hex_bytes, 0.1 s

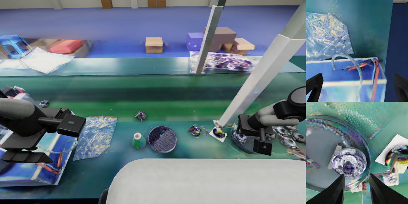R 385 465 260, 4 99 16, -97 0 24, 30. L -266 312 144, 1 100 -1, -2 -1 -100, 89. Base. Camera 528, -1 72 69, 100 1 0

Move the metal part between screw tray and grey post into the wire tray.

7EB87978B7E07E47E9A81800800800800800800029800800800
